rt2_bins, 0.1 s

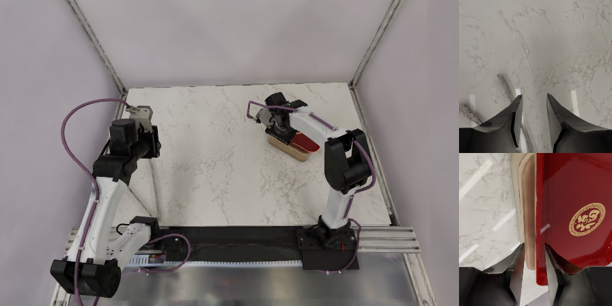R 364 -199 97, 33 -7 -94, 77 -56 31, 24. L 266 279 233, 80 -8 -59, -9 -100 0, 29. Camera -190 -5 945, 50 4 -86, 0 -100 -4

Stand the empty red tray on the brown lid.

0 114 125 141 128 128 128 183 128 128 128 128 128 128 167
